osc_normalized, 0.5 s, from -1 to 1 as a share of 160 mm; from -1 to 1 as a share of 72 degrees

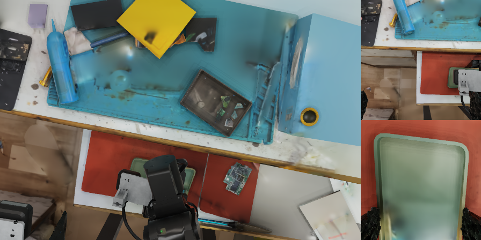R 276 35 18, 0 24 -97, 100 1 0, 72. L 276 202 307, 48 2 -87, 3 -100 -1, 94. Camera 537 23 852, -15 -1 -99, 20 -98 -2

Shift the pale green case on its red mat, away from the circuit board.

[0.009, 0.009, 0.001, 0.004, -0.005, 0.003, -1.00, 0.000, 0.000, 0.000, 0.000, 0.000, 0.000, -1.00]
